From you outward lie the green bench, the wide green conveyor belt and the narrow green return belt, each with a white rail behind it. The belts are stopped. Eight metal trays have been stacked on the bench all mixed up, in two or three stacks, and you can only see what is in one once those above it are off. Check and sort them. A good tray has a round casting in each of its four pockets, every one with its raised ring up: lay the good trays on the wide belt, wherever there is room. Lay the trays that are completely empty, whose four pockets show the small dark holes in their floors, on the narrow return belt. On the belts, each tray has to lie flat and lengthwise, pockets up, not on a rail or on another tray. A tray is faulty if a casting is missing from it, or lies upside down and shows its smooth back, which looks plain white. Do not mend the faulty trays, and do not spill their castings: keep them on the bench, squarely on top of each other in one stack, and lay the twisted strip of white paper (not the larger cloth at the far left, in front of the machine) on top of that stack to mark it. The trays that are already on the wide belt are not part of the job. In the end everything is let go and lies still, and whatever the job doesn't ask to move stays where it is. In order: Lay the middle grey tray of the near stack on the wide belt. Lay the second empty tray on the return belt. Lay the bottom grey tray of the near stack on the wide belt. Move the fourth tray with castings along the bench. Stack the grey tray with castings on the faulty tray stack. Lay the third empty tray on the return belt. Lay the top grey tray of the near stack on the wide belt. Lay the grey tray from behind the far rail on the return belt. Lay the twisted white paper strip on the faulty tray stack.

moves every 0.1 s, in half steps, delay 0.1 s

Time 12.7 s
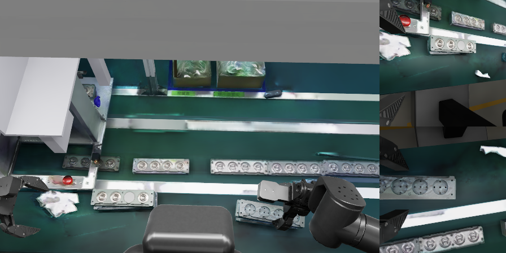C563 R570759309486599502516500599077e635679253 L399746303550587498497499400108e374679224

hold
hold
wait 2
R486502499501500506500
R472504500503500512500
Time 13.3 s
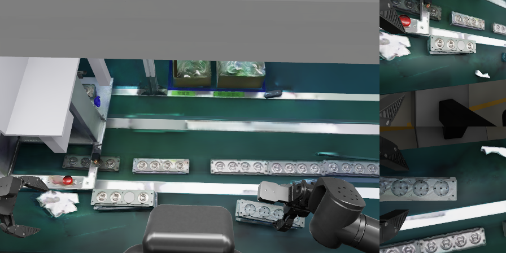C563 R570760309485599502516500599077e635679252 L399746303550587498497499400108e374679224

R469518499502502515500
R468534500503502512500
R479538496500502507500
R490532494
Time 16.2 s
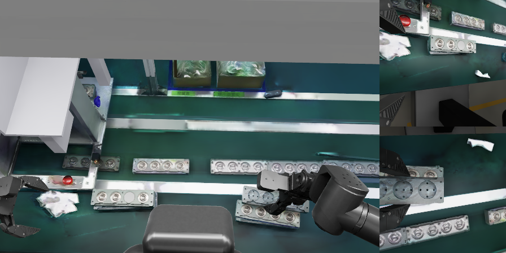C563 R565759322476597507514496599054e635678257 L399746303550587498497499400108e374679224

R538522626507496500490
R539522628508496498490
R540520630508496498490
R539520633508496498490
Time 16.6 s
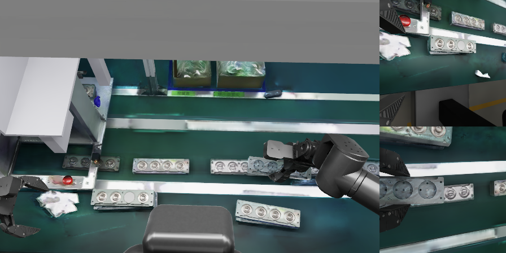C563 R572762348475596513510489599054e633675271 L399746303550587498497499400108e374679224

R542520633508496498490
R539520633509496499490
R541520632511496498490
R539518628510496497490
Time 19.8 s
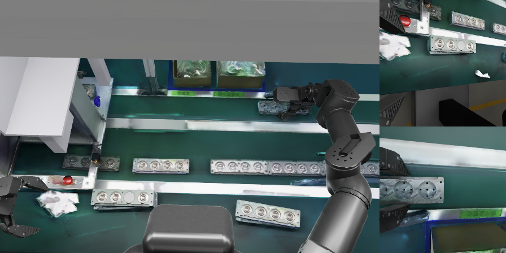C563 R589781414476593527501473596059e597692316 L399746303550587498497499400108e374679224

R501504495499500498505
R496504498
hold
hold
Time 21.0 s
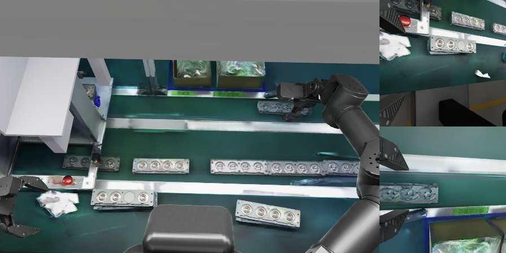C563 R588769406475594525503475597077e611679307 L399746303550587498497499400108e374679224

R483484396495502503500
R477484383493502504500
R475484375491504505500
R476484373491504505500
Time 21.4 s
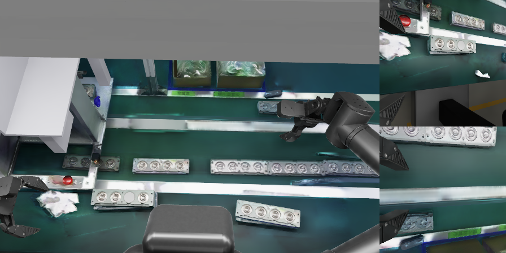C563 R585767384474594520506481598078e624675291 L399746303550587498497499400108e374679224

R475484371491504505500
R476484368491504505500
R475484366491504505500
R474484369492504507500
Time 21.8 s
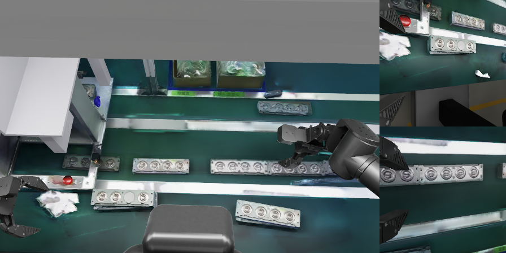C563 R580764357471595515510488599078e633675271 L399746303550587498497499400108e374679224

R474484369492504507500
R477484370491504505500
R474484369491504505500
R472492375491504505500
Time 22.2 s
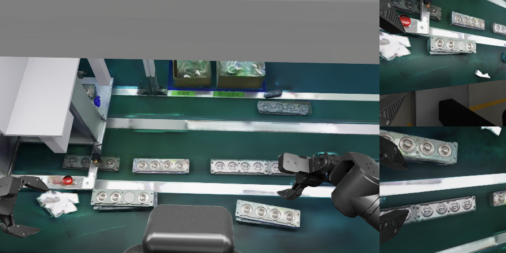C563 R575761330468594509513495599078e635679250 L399746303550587498497499400108e374679224

R474500381491504505500
R477516421495504503500
R480530454496504500500
R488522479
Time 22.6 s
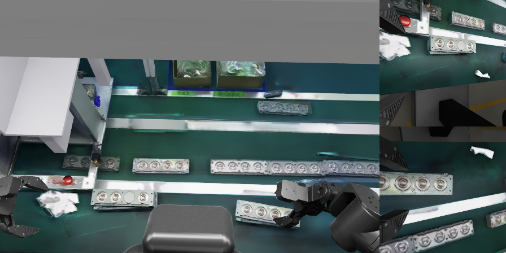C563 R571762311466594506516499599078e633681233 L399746303550587498497499400108e374679224

R494508490
hold
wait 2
R488518495
R478536494
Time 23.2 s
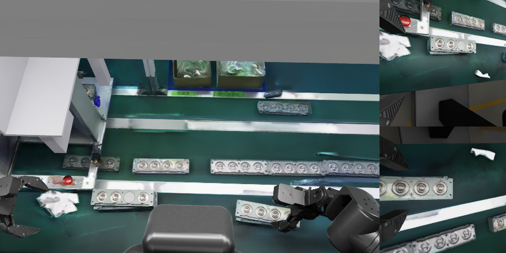C563 R569765310466594506516500599078e633681234 L399746303550587498497499400108e374679224

R474542492
R481542495
R492526498498498501462
R498510497498498501462
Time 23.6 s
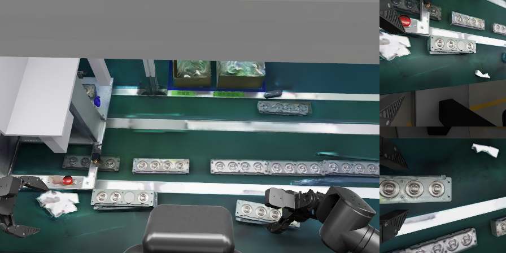C563 R565772309466594506516500599074e634681239 L399746303550587498497499400108e374679224

R501502497500500500470
R499500498500500500487
R499500498500500500487
R500500500500500500487
R500480500
R499460498
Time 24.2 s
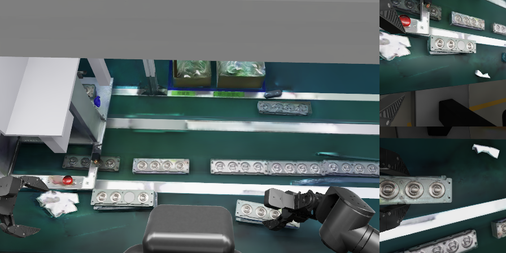C563 R565773309466594505516501599054e634681239 L399746303550587498497499400108e374679224

R497446506
R499444510
R500464512
R500484512
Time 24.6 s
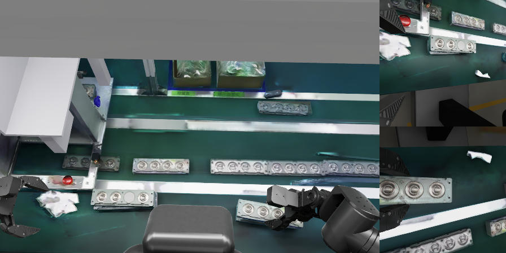C563 R565764308466594504516502599054e634681237 L399746303550587498497499400108e374679224

R500496504
R500496504
R500496504
R498496504
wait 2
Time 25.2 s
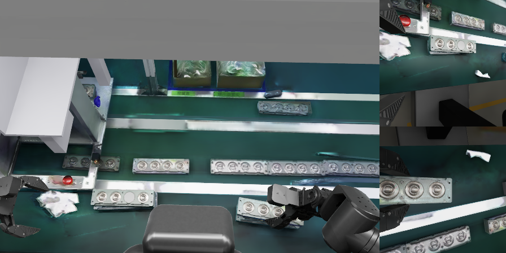C563 R565763309466594505516500599054e634681237 L399746303550587498497499400108e374679224

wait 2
R506504522
R511506542500498500490
R523512579500496500490
R529518604500494500490
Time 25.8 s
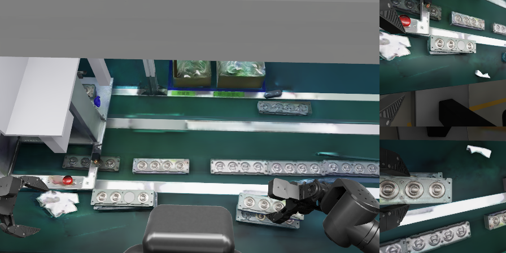C563 R567764315465594505515500599054e634681243 L399746303550587498497499400108e374679224

R537522622501492497490
R537522625499492498490
R538522626499494498490
R538522626500494500490
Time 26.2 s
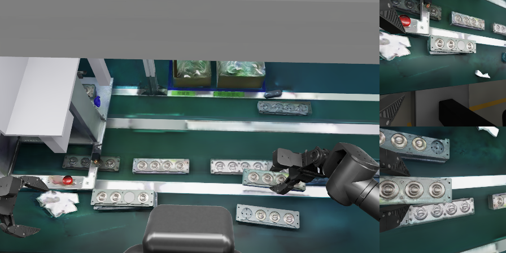C563 R573768339465594503509500600054e634677264 L399746303550587498497499400108e374679224

R536524620499492498490
R536526616499494498490
R533528606499494498490
R530530598
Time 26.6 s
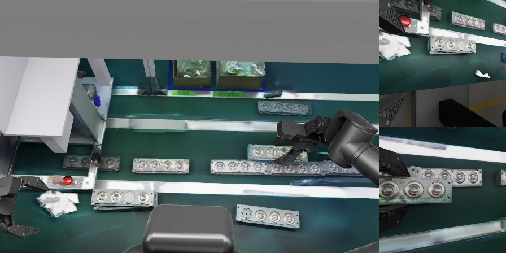C563 R579772364465594501503500600054e627676285 L399746303550587498497499400108e374679224

R522548568499498498490
R514566543
R509562515
R505544504
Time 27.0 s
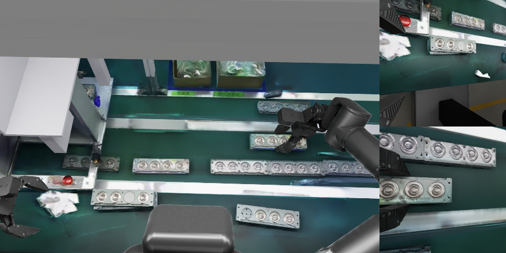C563 R583781377466594501501500600054e619680298 L399746303550587498497499400108e374679224

R501520502
R500506500
hold
hold
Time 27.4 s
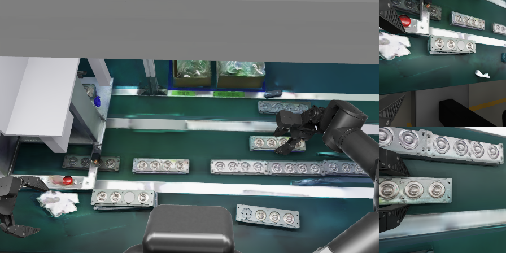C563 R583785377466594500501500600054e618682300 L399746303550587498497499400108e374679224

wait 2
R501500502500500500515
R501500502500500500515
R502502499500500500512
R502504496498500501506
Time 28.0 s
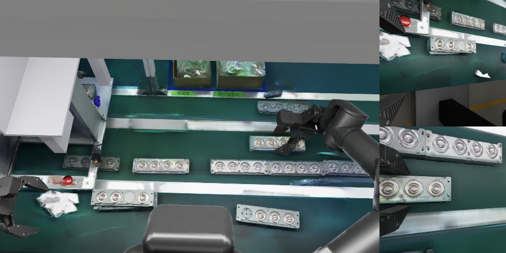C563 R583785377466594501501500600064e618682300 L399746303550587498497499400108e374679224

R502504496
R502504496
hold
hold
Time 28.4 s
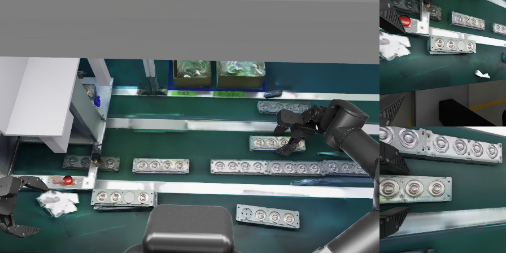C563 R583785377465594500501500600068e618682300 L399746303550587498497499400108e374679224

R499480498
R500460500
R500438488503500501510
R499428470503502501510
R493444432502504503508
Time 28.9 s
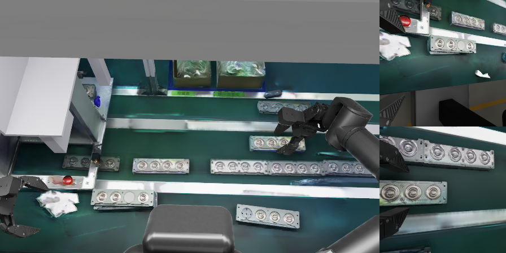C563 R583777374465594500501501600072e621678295 L399746303550587498497499400108e374679224

R487464403
R485478381500504504500
R480478379501506506500
R481480377501506506500
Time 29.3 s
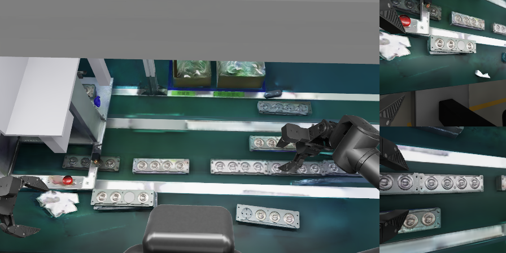C563 R580770354463593501504501600077e631676276 L399746303550587498497499400108e374679224

R481480377501504506500
R481480374501504506500
R481480374501506506500
R478488380501506506500
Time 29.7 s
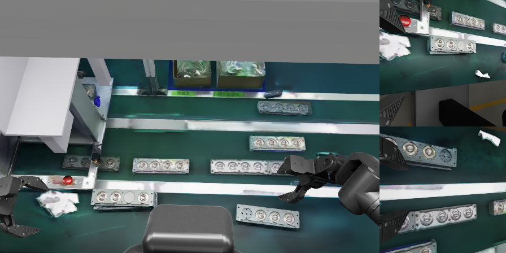C563 R577767328460592503507500600077e635680250 L399746303550587498497499400108e374679224

R478498388500506504500
R479516424
R478528459
R487520482
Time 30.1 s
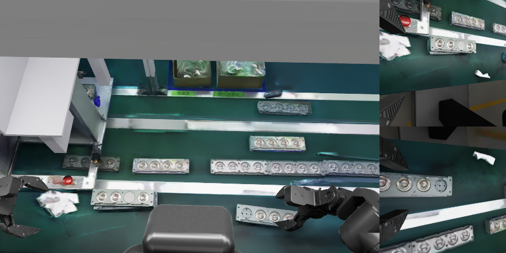C563 R572768310458591504510500599077e632681230 L399746303550587498497499400108e374679224

R495506491
hold
hold
R487518498
R475534496501502502500
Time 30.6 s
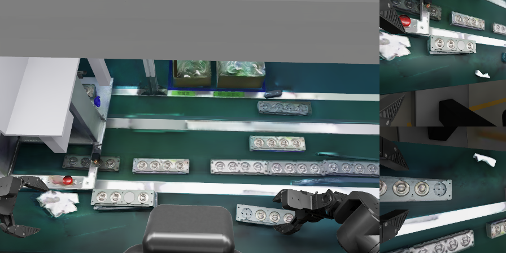C563 R571770309458591504510500599077e632681230 L399746303550587498497499400108e374679224

R472542491
R478542494
R491526496497500499462
R498510497497500499462
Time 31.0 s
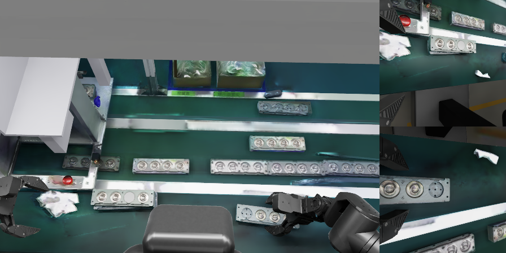C563 R566777308457590505511500599074e633681235 L399746303550587498497499400108e374679224

R500502500500500500470
R502500499500500500487
R502502499500500500487
R502502499498500501487
R502480499
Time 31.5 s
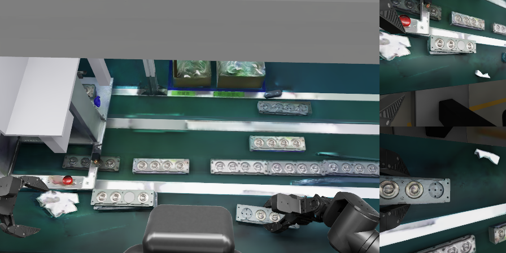C563 R566778308457590505511500599054e633681235 L399746303550587498497499400108e374679224

R502460499
R497446506
R496444509
R498466508
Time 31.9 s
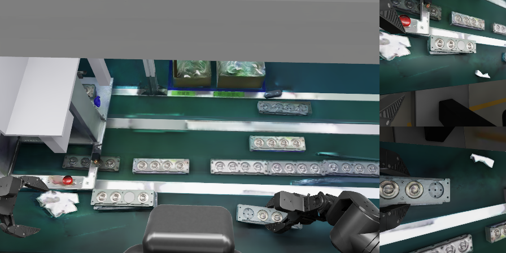C563 R566771307457590503511502599054e633681233 L399746303550587498497499400108e374679224

R498486508
R499494505
R499494505
R499494505
R498496504
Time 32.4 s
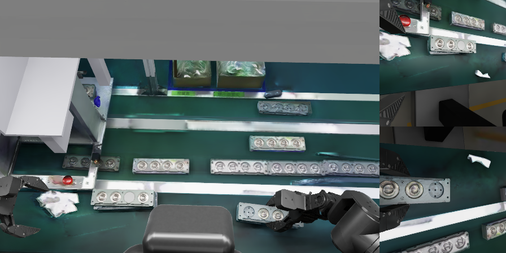C563 R566769307457590503511501599054e632681231 L399746303550587498497499400108e374679224

R497496502
R498498501
hold
hold
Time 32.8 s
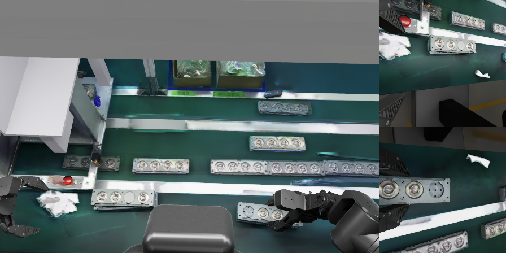C563 R566768308457590504511501599054e632681233 L399746303550587498497499400108e374679224

hold
R477502504
R453502507502498499490
R415504506500492500490
R393506507498492501490
R391504509500490500490
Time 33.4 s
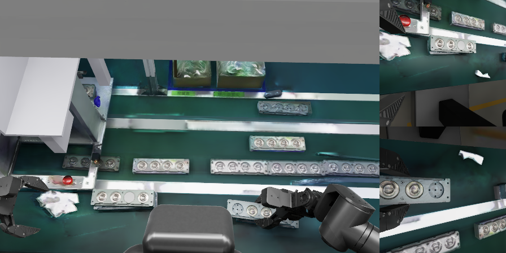C563 R554769310457590504511500599054e634681245 L399746303550587498497499400108e374679224

R402504507501490497490
R398508509501490497490
R393508512499490498490
R381512515500490500490
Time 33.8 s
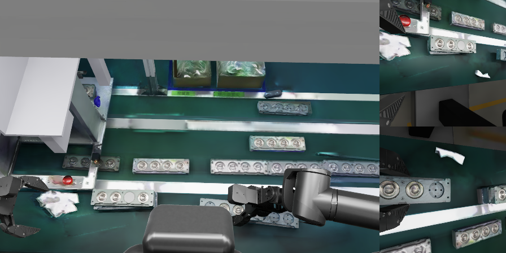C563 R533770312457590503507500600054e629675279 L399746303550587498497499400108e374679224

R371514514500490500490
R399538506500490500490
R430562504500492500490
R472564496
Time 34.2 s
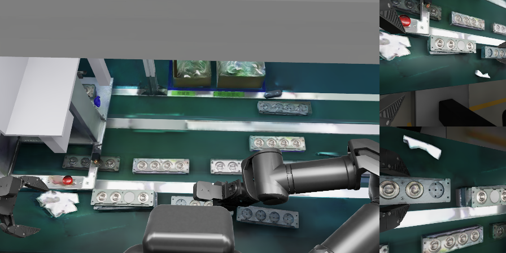C563 R511775316457590501502499600054e612675306 L399746303550587498497499400108e374679224

R490548492
R500526496
R499510498
hold
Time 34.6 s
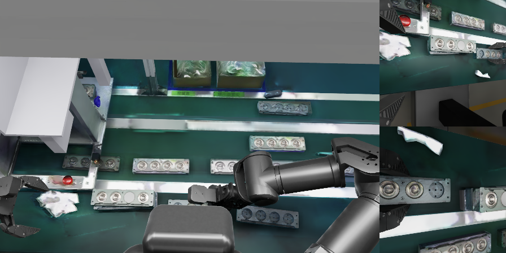C563 R509783315458591500501500600054e608680310 L399746303550587498497499400108e374679224

hold
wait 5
R499500498500500500515
R499500498500500500515
R502500499500500500512
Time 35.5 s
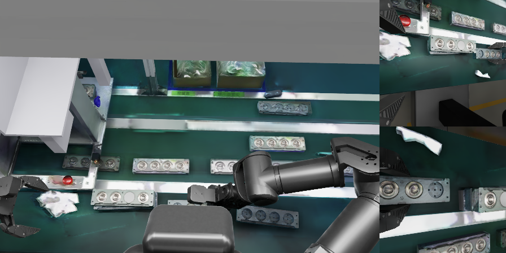C563 R508783315457590500501500600059e608680310 L399746303550587498497499400108e374679224

R503502498500500500506
R503502498
R503502498
hold
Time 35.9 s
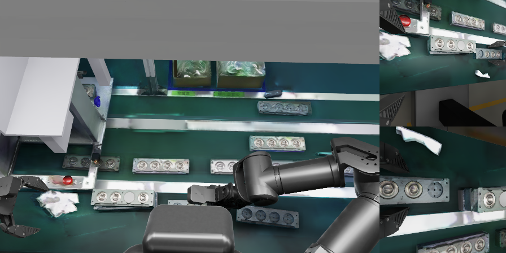C563 R508783315457590500501500600068e608680310 L399746303550587498497499400108e374679224

hold
R502480499
R500460500
R480436509503500501510
R462424511502500503510
R421436516504498507508
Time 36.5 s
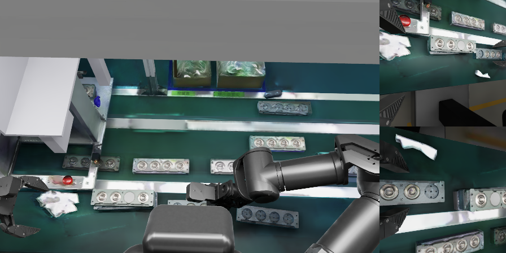C563 R506774314457590499501502600072e607677311 L399746303550587498497499400108e374679224

R396456520503500510500
R377466517502498511500
R376470515502498511500
R372470515502498511500
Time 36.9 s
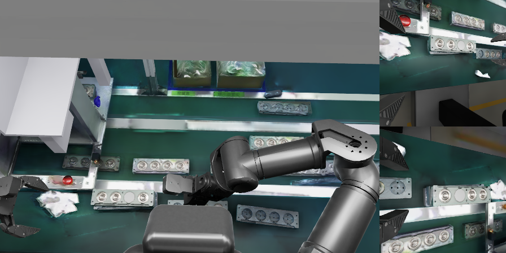C563 R486765317451587500501501600077e593674320 L399746303550587498497499400108e374679224

R374470514502500511500
R377480512502500511500
R383492511501500509500
R416510508
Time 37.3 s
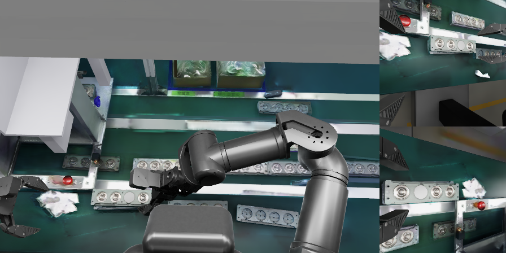C563 R461761320445584500501500600077e575676326 L399746303550587498497499400108e374679224

R446522504
R476518503e481528500
R492506498e497520499
R496500500
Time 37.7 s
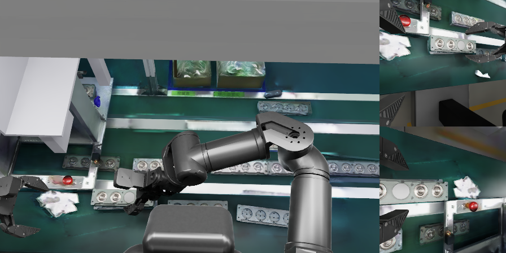C563 R452764320444583500501500600077e565679327 L399746303550587498497499400108e374679224

hold
hold
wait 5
R488518503
R474536504501498502500
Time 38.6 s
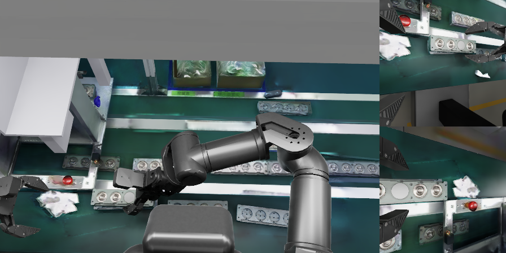C563 R451764321444583501501500600077e565681327 L399746303550587498497499400108e374679224

R472544496
R475542494
R485524495497500499462
R497508495497500499462e498516497
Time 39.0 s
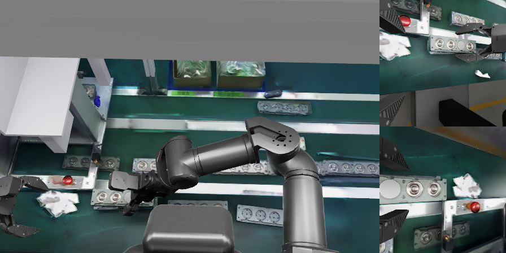C563 R446772321444583501500499600074e560685327 L399746303550587498497499400108e374679224

R501500497498500501470e503512498
R499500498498500501487
R500500500500500500487
R502500499500500500487
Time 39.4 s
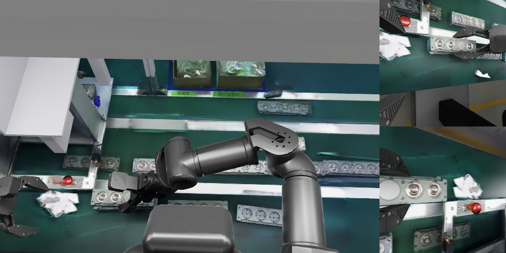C563 R446772321444583500500500600054e560687327 L399746303550587498497499400108e374679224

R502480499
R499460498
R495444503
R492436510
R493458509
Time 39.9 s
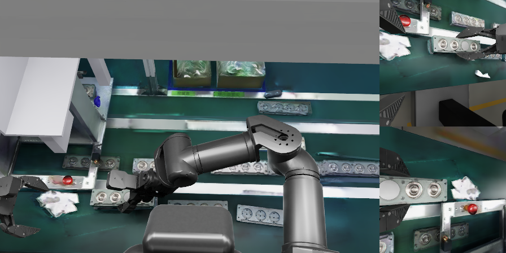C563 R446766320445583499500501600054e560684327 L399746303550587498497499400108e374679224

R492480507e502502499
R496492505e502510499
R495492503
R493490504
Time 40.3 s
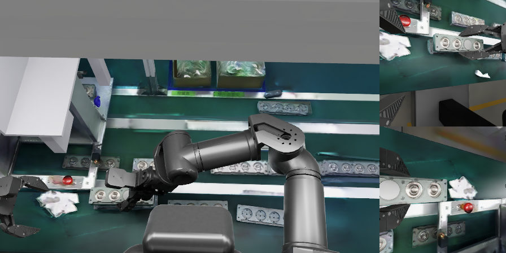C563 R446763320445583500500501600054e561683327 L399746303550587498497499400108e374679224

R495490503
R495492503
R497496502
hold
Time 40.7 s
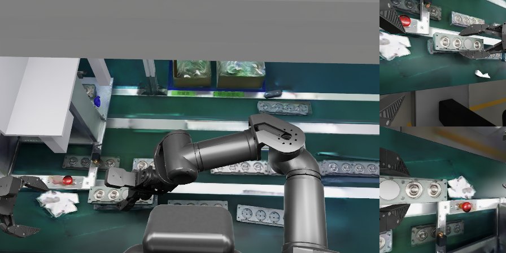C563 R446763321444583500500500600054e561683327 L399746303550587498497499400108e374679224

hold
R521500499
R545502497
R584506492
R612510489
